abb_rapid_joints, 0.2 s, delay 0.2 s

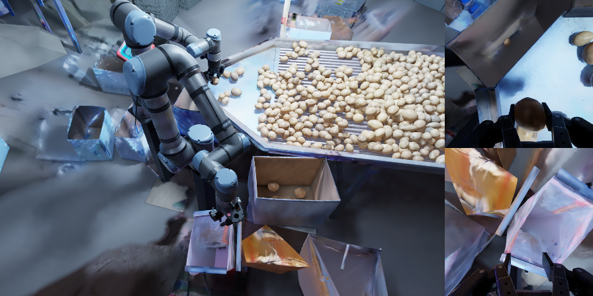R joints -184 -78 -138 -54 90 12, -155 -569 87, 0 0 -100, -96 28 0, 53. L joints -94 -92 -128 -51 90 -86, 408 93 81, 0 1 -100, 99 -14 0, 45. Camera -490 -894 1203, 41 43 -80, 72 -70 0
T_ROB_R: MoveAbsJ [-183.9,-78.1,-138.2,-53.7,90.1,12.2], vmax, fine, tool0;
T_ROB_R: g_MoveTo 52.6;
T_ROB_L: MoveAbsJ [-93.5,-91.8,-127.5,-50.8,90.1,-86.0], vmax, fine, tool0;
T_ROB_L: g_MoveTo 44.9;

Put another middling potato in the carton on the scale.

T_ROB_R: MoveAbsJ [-152.1,-69.4,-139.3,-61.5,90.2,37.4], vmax, fine, tool0;
T_ROB_L: MoveAbsJ [-76.6,-84.5,-137.8,-47.7,90.1,-69.0], vmax, fine, tool0;
T_ROB_L: g_MoveTo 4.4;
